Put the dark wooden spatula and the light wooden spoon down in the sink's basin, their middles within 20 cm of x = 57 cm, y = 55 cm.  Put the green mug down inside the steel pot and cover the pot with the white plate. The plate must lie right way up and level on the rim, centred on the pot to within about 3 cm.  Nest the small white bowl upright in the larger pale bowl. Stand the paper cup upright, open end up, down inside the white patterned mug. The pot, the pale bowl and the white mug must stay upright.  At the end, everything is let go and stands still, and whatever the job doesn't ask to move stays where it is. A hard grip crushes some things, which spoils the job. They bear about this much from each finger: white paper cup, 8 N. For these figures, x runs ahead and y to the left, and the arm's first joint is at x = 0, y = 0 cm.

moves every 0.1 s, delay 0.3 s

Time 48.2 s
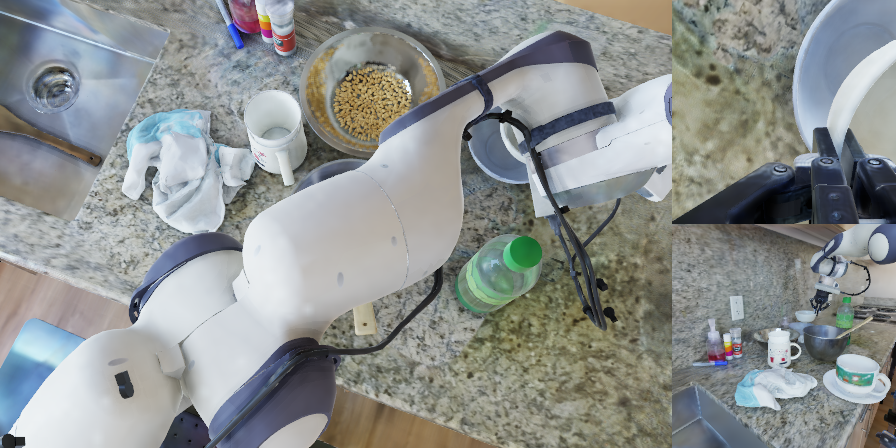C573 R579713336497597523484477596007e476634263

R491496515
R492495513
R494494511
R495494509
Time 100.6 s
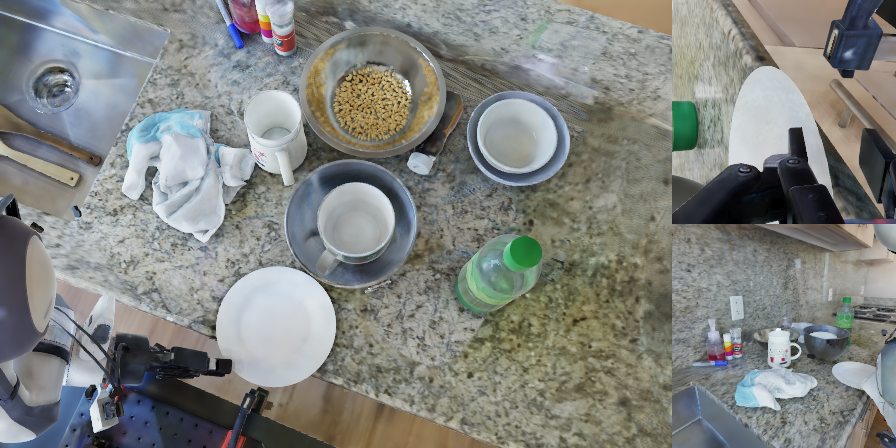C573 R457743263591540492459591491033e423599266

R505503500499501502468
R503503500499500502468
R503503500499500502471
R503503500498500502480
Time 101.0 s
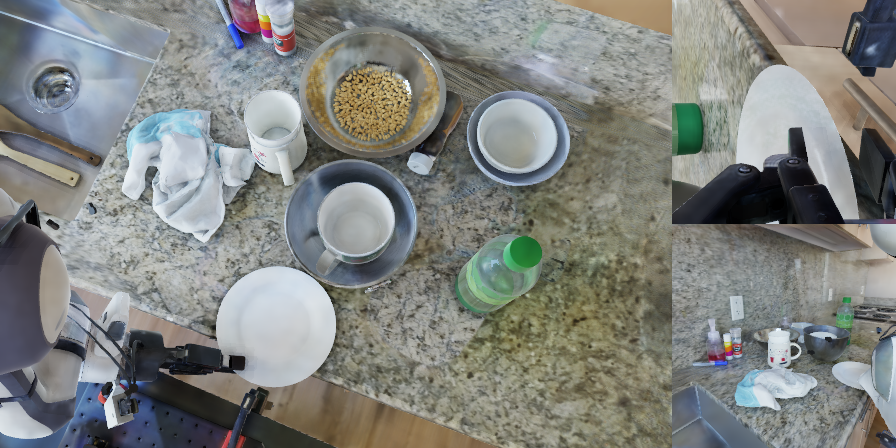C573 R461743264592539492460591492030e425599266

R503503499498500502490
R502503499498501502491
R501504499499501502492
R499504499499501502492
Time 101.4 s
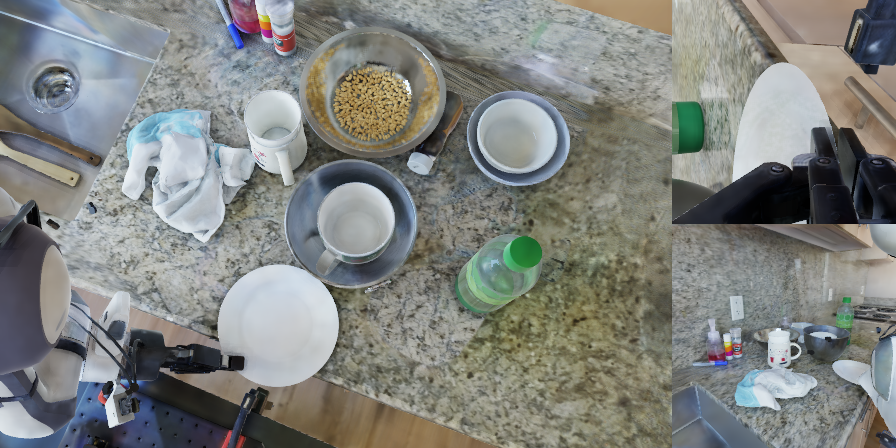C573 R462743264592539492460591492009e425599266

R498504499
R497504499
R497504499
R497504499
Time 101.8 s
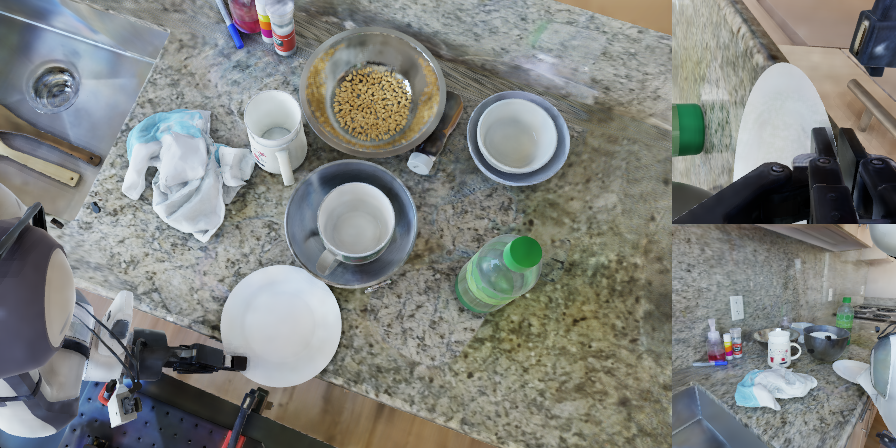C573 R463743264592539492460591492009e426599266

R497495499
R496487500
R490478502500500500492
R483470504500500497492
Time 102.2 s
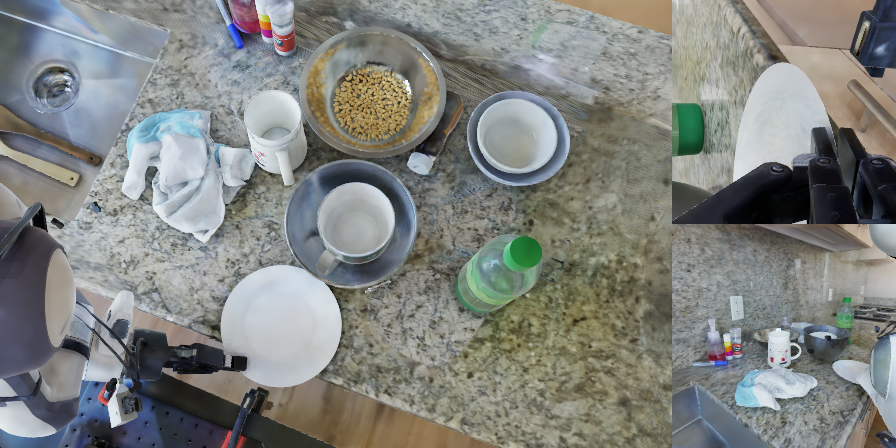C573 R463743264592539492460591491009e426599266

R473464507500500493492
R466460509500499489492
R463457513500498486493
R461455515500498483495
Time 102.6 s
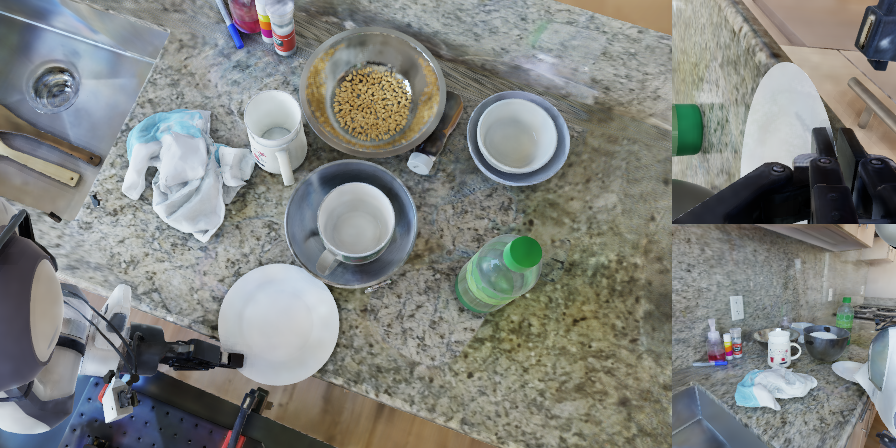C573 R460740265591541489458590491008e424596262

R464443514500498483495
R470430512500499483495
R482415507500499485495
R493426503501499488496
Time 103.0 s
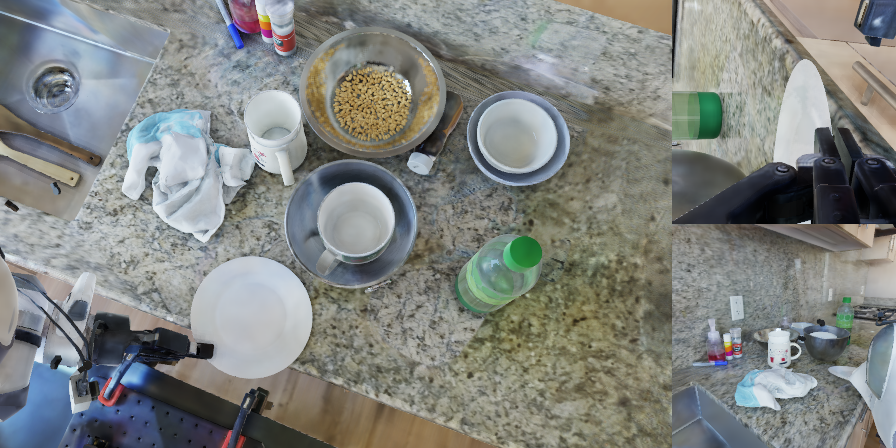C573 R450734269593536489463593490005e418594260

R501417501502499489496
R515421501502502488496
R526424503501505487496
R535442507501508487496
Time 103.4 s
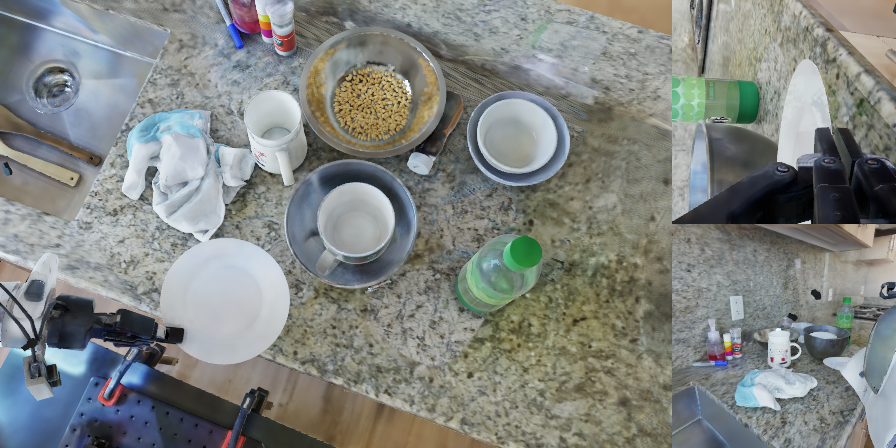C573 R443721273595530489468594489005e413589252

R540461508501511487496
R541478511500512487496
R539489517499512487496
R536495521498511487496
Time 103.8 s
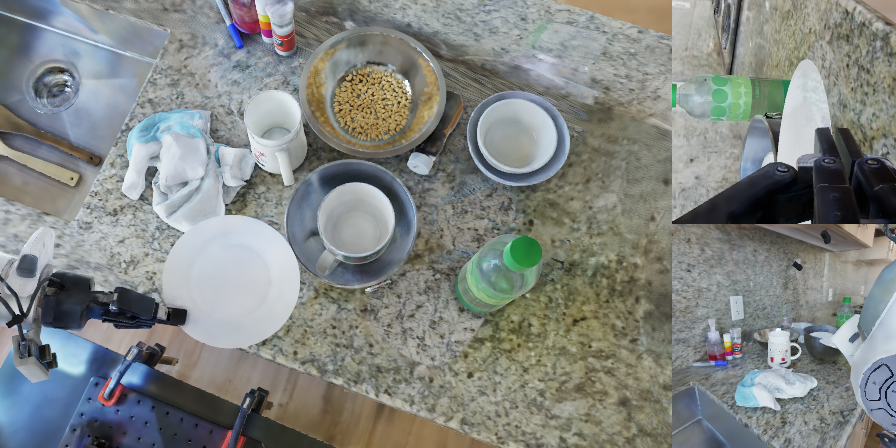C573 R448707278596526486472596491005e411584239

R533497524499509488496
R531496527499507488496
R529492528500506488496
R518488520501504489496
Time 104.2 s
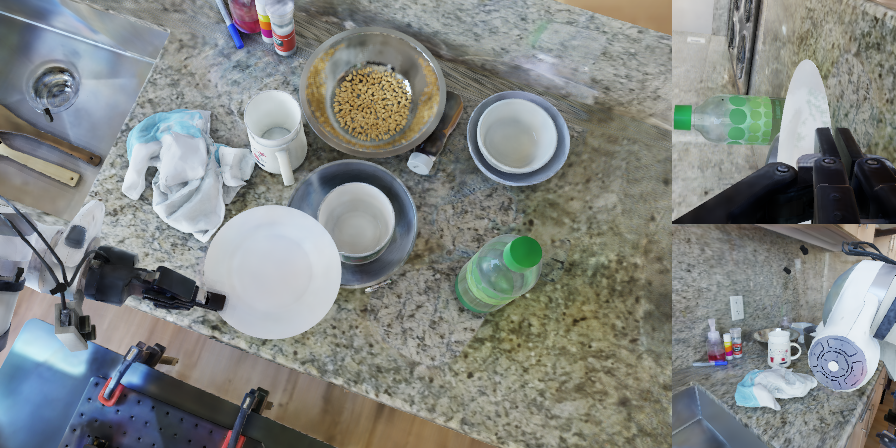C573 R463707284594521475476597492005e418587247

R515485519500503490496
R512483518500501491496
R512482518500501491496
R509481514499501491496
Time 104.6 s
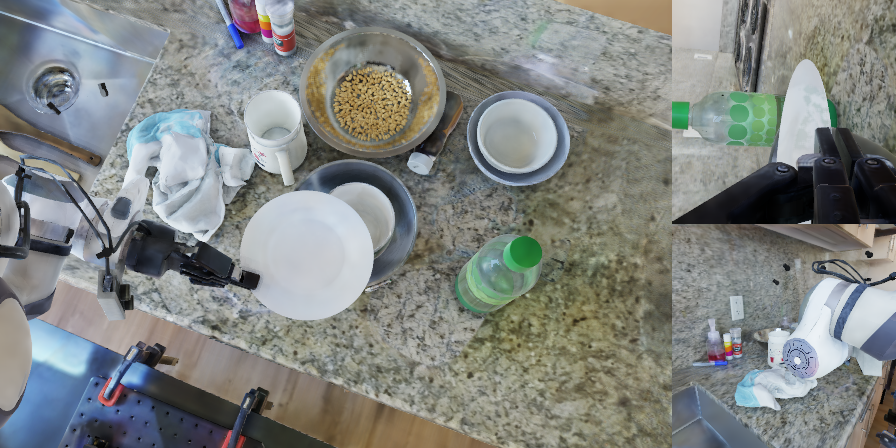C573 R472710291593519470478597493005e424592256

R507480512499501492496
R504480510499500492496
R503479510498500492496
R502480508498500492496
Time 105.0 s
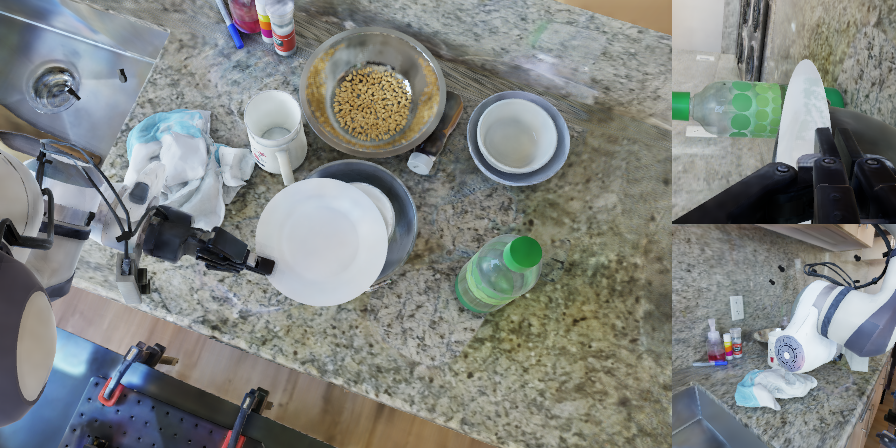C573 R476710295593519469479598495005e426593258

R502480508498500492496
R502480507499500492496
R502480507499500492496
R500480506499500492496
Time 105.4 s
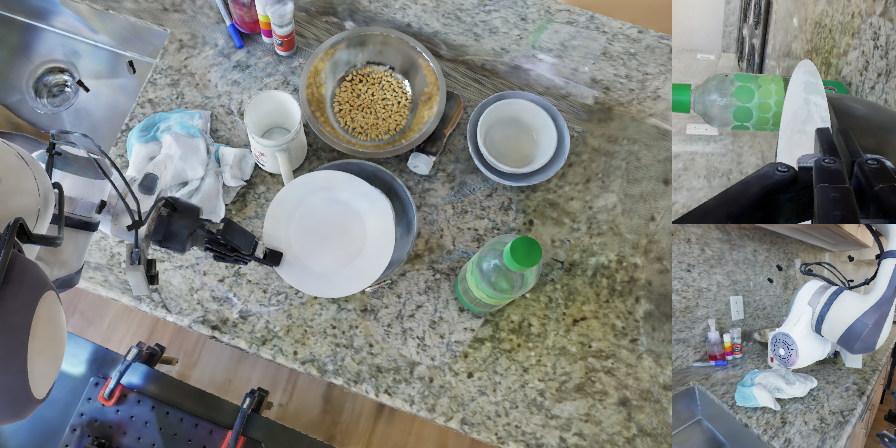C573 R479710298593519469479598494005e428594259

R498481504499500492496
R496482502499500492496
R495482501498500492496
R495481500498500492496
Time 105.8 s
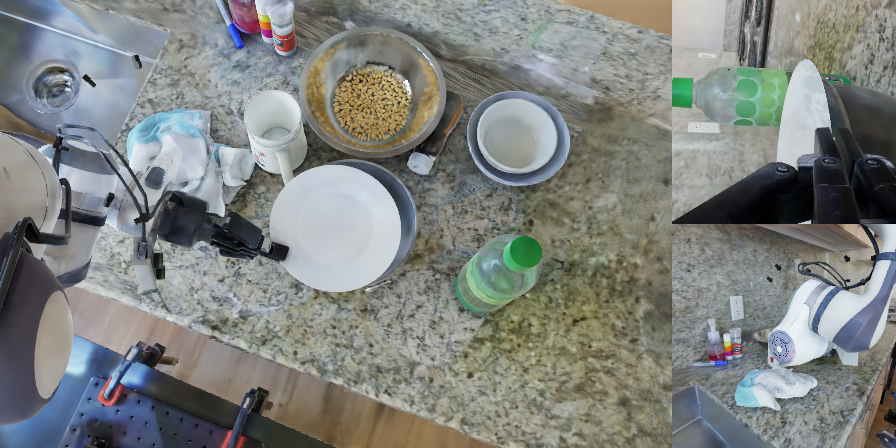C573 R481709300593518469479598495005e428595260

R495481500499500492496
R494482501499500493496
R494484500499500494496
R495489499499500495496
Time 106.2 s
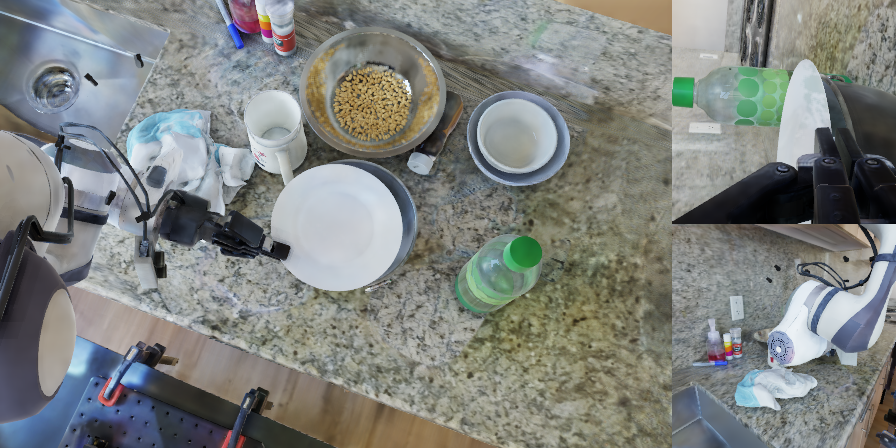C573 R481709300593517469480598494005e428595260

R497494497500500497496
R499498497
R501500497
R501501497
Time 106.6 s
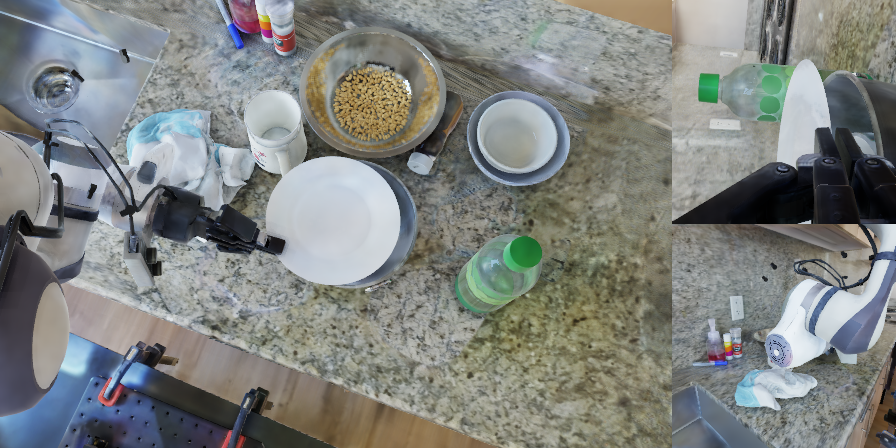C573 R480705301595512470485599493005e427595260

R501501497
R501501497
R501501497
R501501497
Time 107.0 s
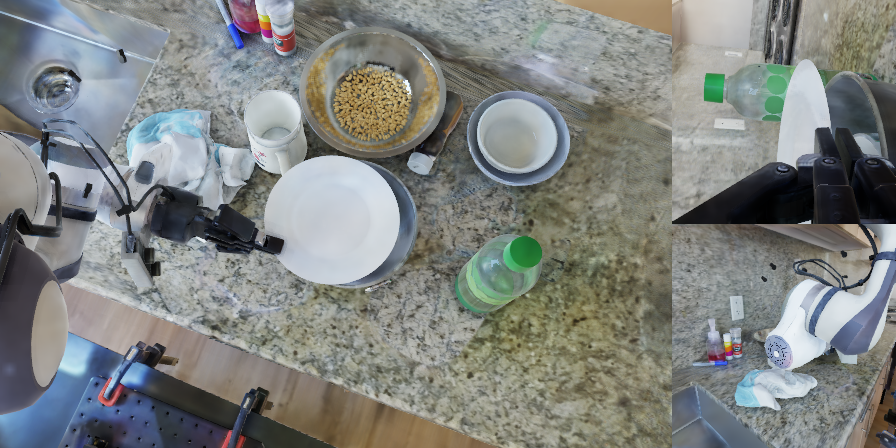C573 R479704301595511470486599493005e427595261

R501501497
R501501497
R501501497
R500501498
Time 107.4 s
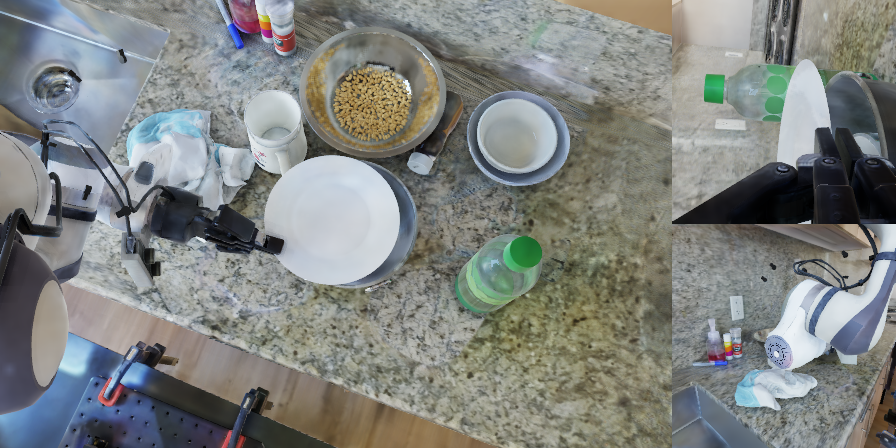C573 R480704301595511470486599493005e427595261

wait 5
R500505500
R500510499
R500514499
R500516500
R501517501
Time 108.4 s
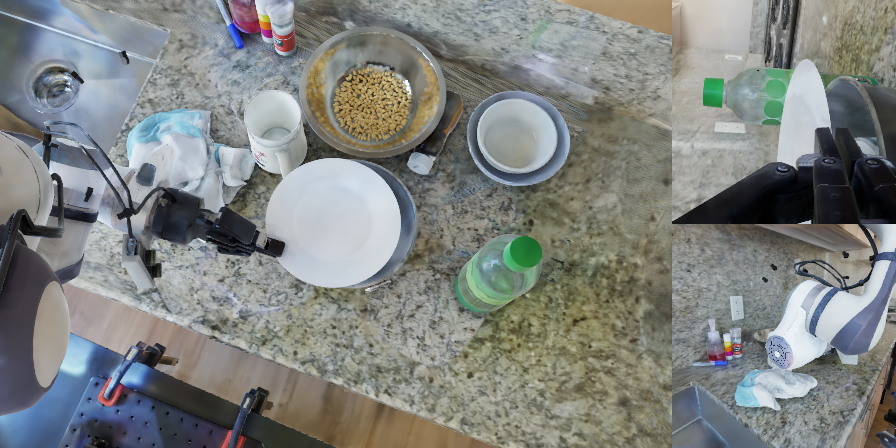C573 R480705300595511469486599494005e428596261

R501517503
R502513505
R502508507
R503505509500499500520
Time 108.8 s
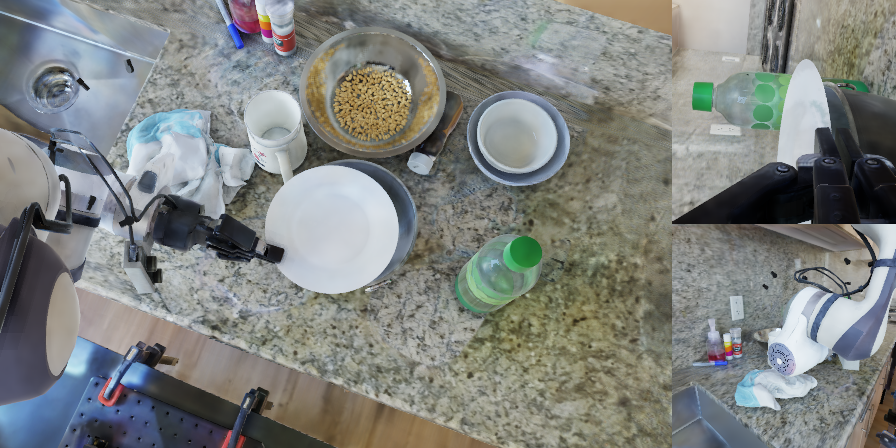C573 R479709299594511469486599493005e428597263

R503503509500499500520
R503502509500499500518
R503502509500499500509
R502503508
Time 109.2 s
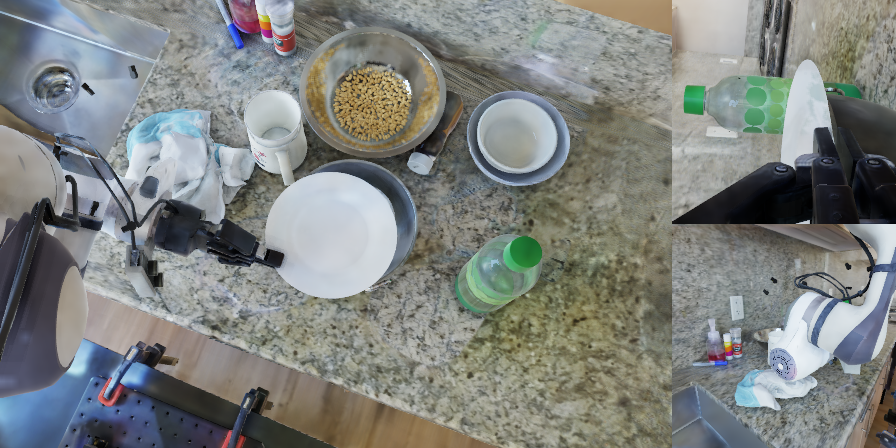C573 R479711298594511468486599493016e429598264

R501504506
R500504504
R499503503
R499502502
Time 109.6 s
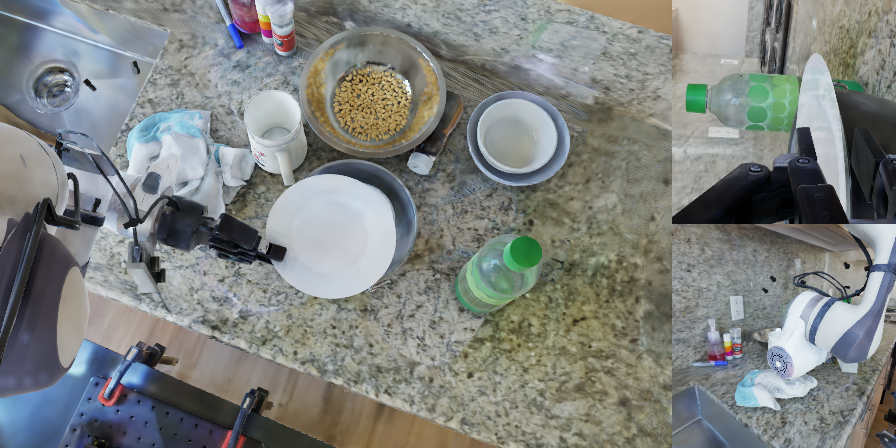C573 R480710299594511468486599495025e429598264

hold
hold
R491499495
R481500490
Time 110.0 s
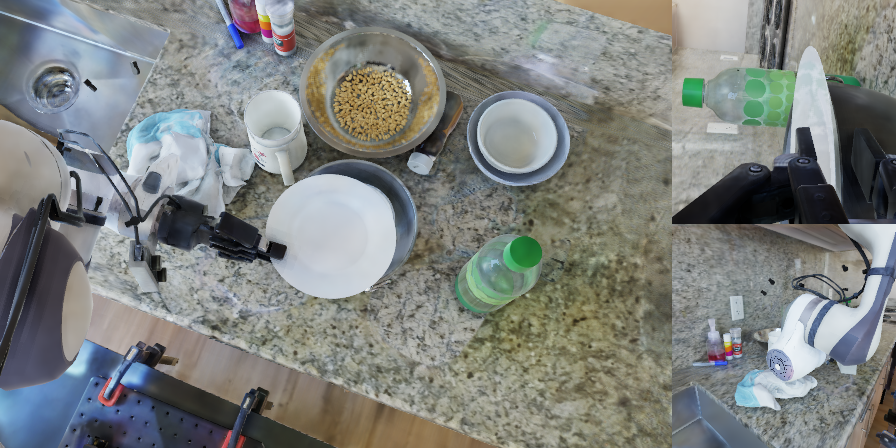C573 R480711300594511469486599494025e429599265

R471501485
R464501479
R471499480
R481497483
R491496486501502499475
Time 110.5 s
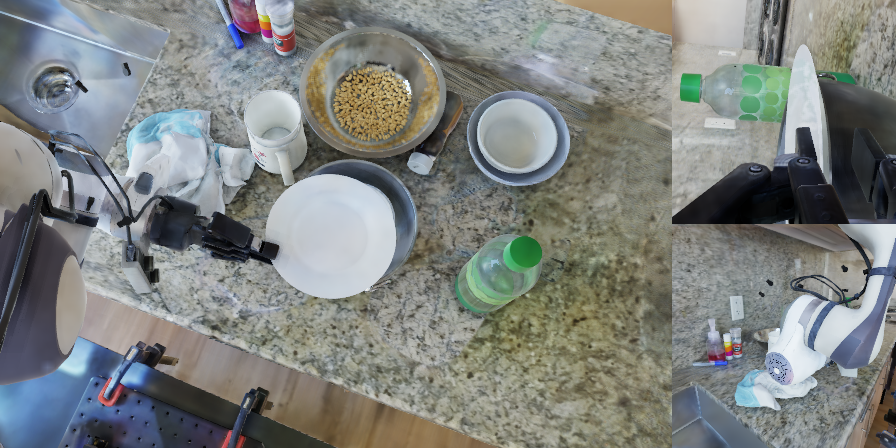C573 R476712300595512470485599493025e427599266

R496496486501503499475
R498496489501503499479
R499497493501502499488
R500497496
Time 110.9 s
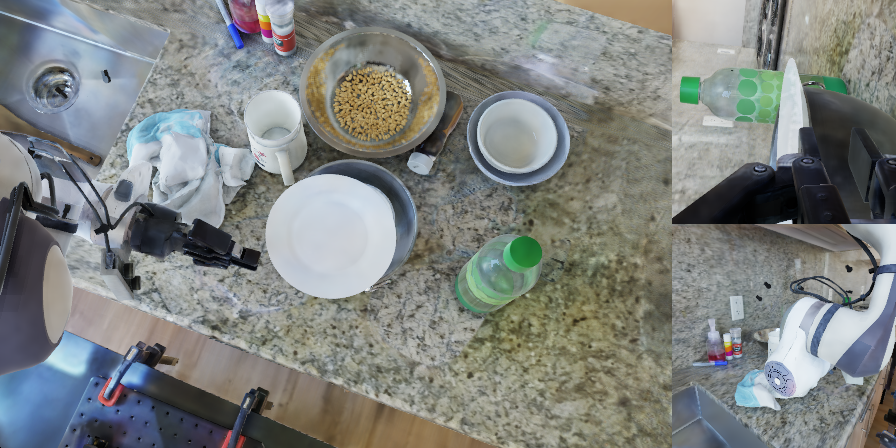C573 R470713298595512471485599492017e425599266

R500498498
hold
hold
hold
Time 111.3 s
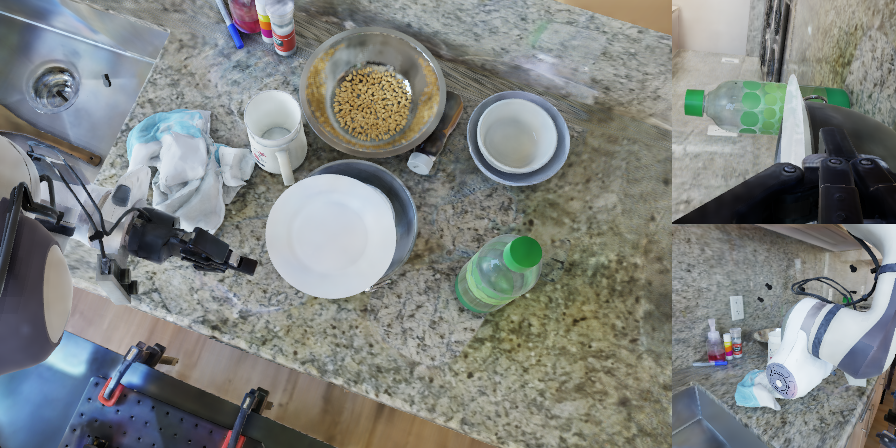C573 R470712296595511469487599493000e425599266

hold
hold
hold
R507501504
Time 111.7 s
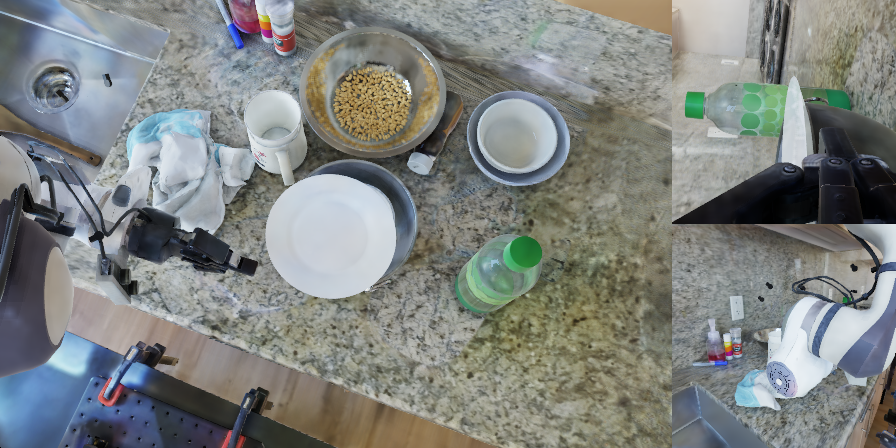C573 R470712295594511469487599493000e426599266

R515501507
R520501510
R523502513
R522503516
R517504516
R514505516499497502500
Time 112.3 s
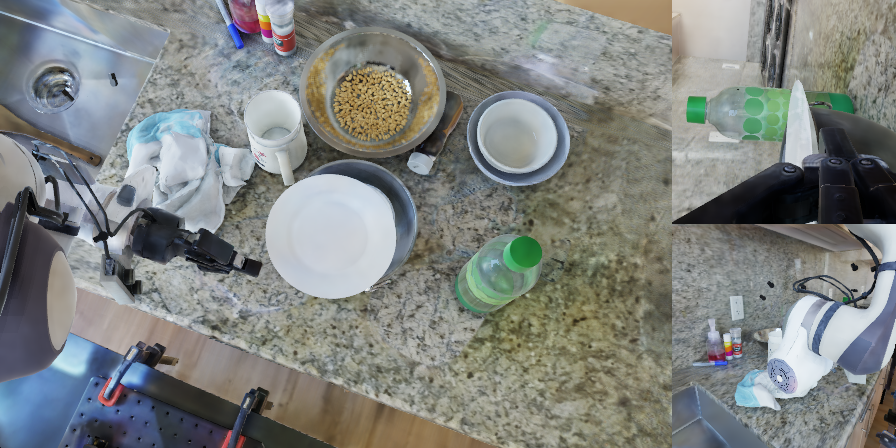C573 R472711295594510468487599494000e426599265

R513506517499497503500
R514507517498497503500
R516507517498497503500
R517507517498497503500
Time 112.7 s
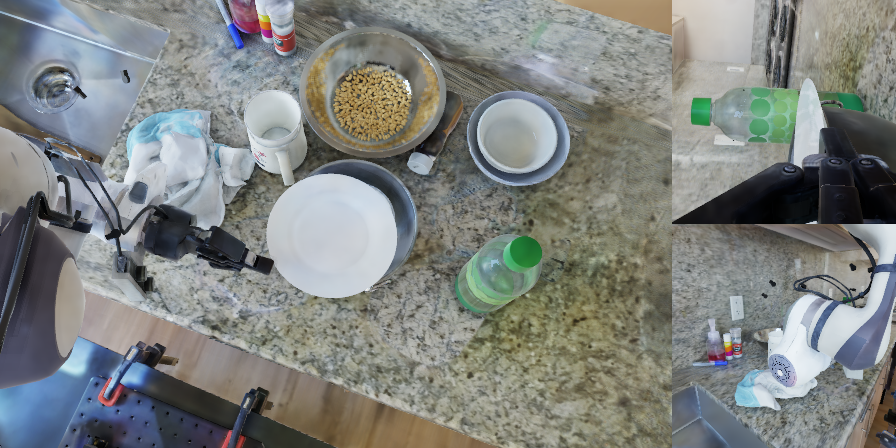C573 R476710296594509467488599495000e428599265

R515507517499497503500
R512507515499498503500
R509507514499498503500
R507507514498497502500
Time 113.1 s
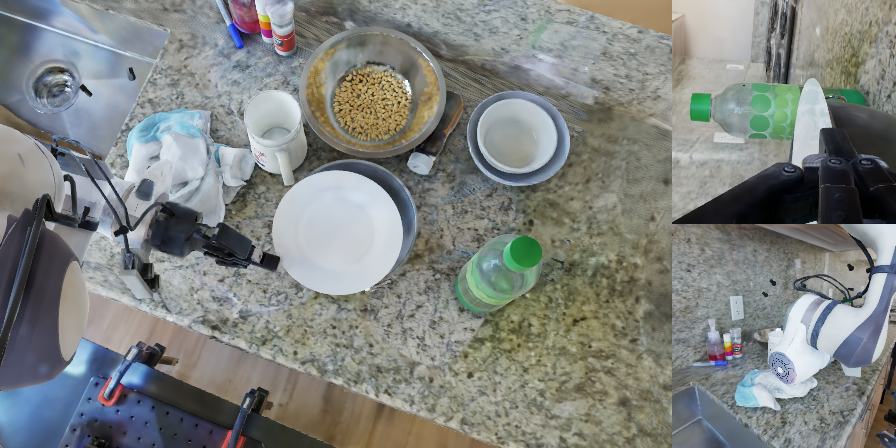C573 R478710297594510467488599495000e429599265

R507507514498497502500
R507507514498497502500
R506507511498498502500
R503506508
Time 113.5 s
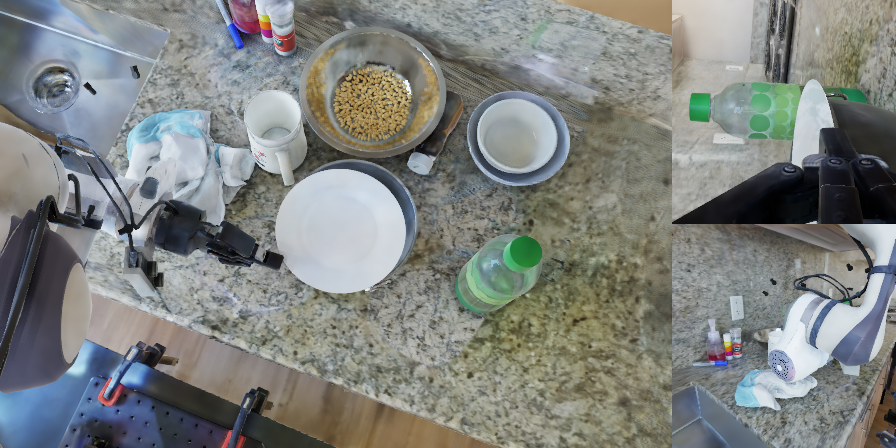C573 R479710297594510467488599495000e429599265

R500505505
R499504503
R499503502
hold
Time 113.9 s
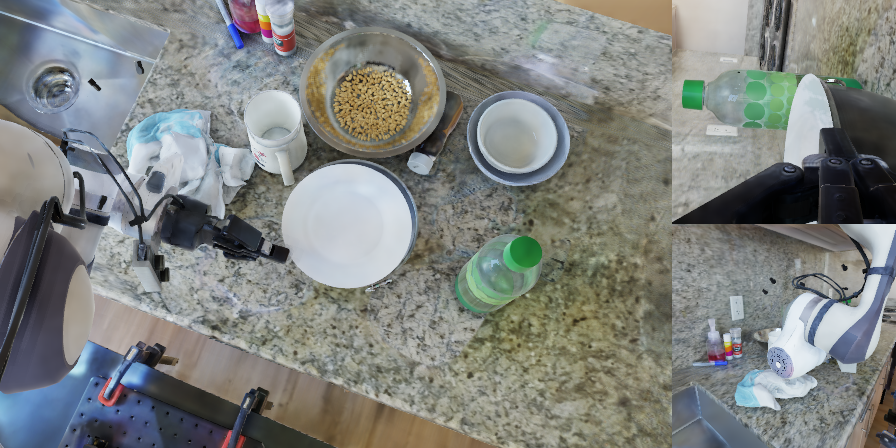C573 R481711300594511469486599493000e429599265

hold
hold
hold
hold
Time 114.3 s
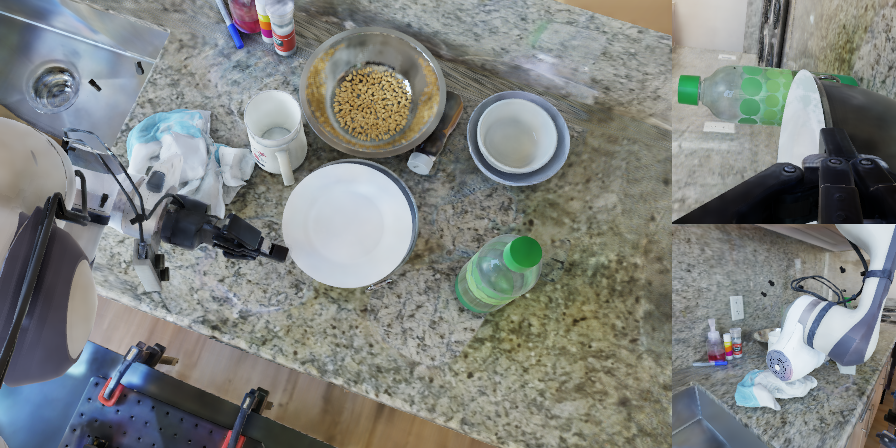C573 R481713301594511469486599492000e429600266

hold
R491497495
R482496491
R475484487501500500540
R469472482501501500540
R468454478501501499540
R470438476500501498540
R475435476500501499540
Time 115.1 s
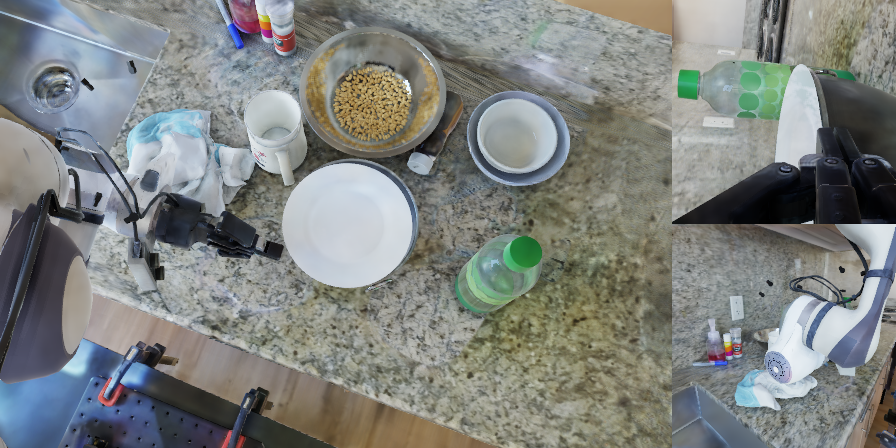C573 R477712301595512470485599493012e427598264

R480439476499502499540
R487456477499502499540
R492472478499502499540
R495485480498502499533
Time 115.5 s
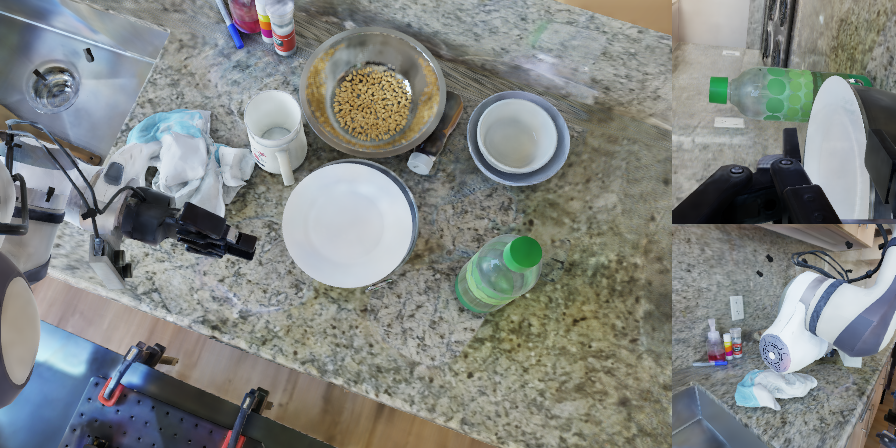C573 R470700300595513471485599494043e423593257

R495492481498502499524
R495494483498502499515
R495494484499502499506
R495493487
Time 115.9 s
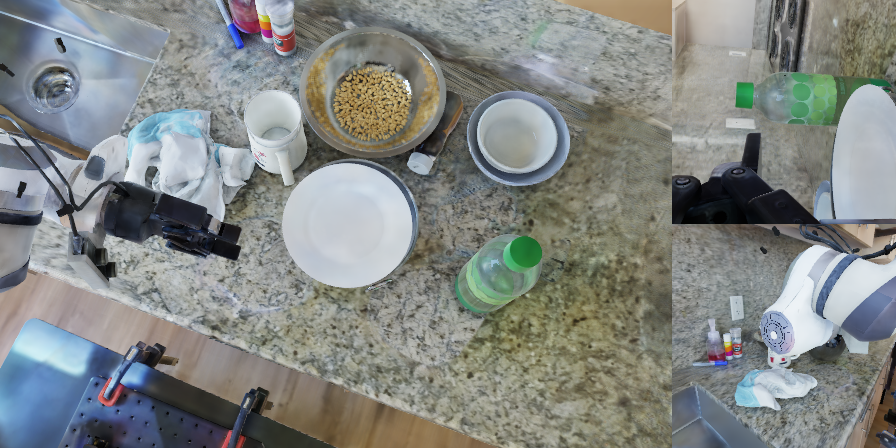C573 R469693299595512471486599494078e420588250

R497493491
R499494495
R501497498
hold
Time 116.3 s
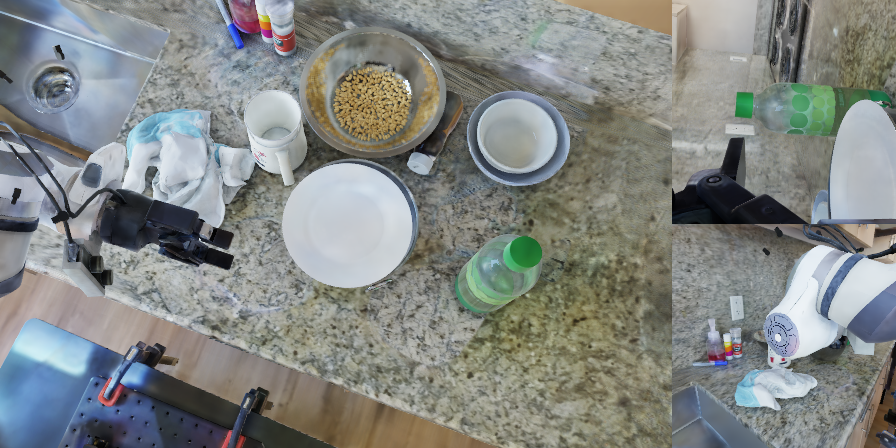C573 R467692295595512470486599493089e419587249

hold
R501502501
R501502501
R500502501
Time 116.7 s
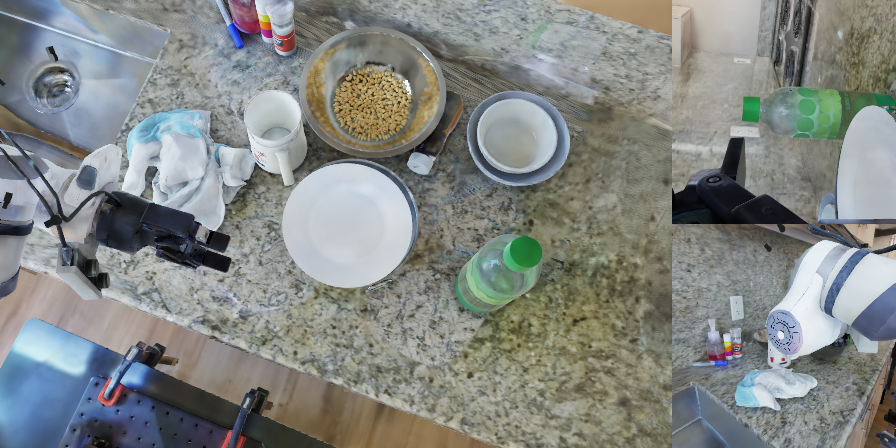C573 R467691294595511470487599493089e419587247

R500502501
R500502501
R500502502
R500502501
R500502502
R499502502
R500502502
R500501502
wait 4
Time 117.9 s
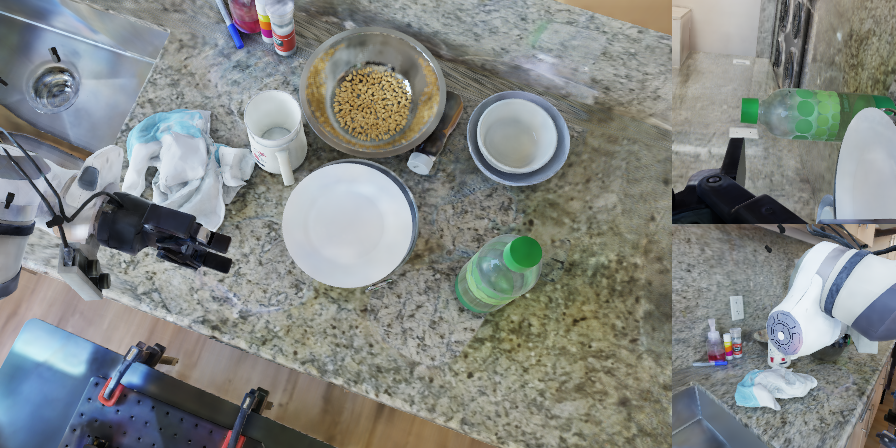C573 R467691294595511469486599493089e419587248

hold
hold
hold
hold
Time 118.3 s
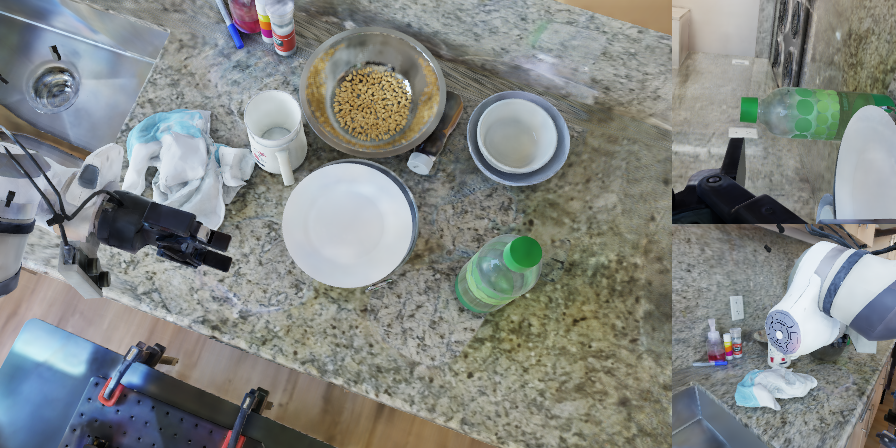C573 R467691295595511469486599494089e419587248

done
